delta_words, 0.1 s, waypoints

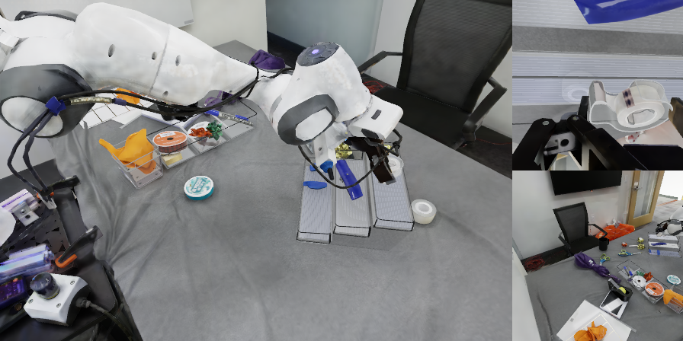R 266 524 560, 53 85 7, 6 -12 99, 77. Camera 632, -4 68 74, 100 6 0

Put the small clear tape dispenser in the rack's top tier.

R right 4 down 12 away 2 tipright 1 close 39
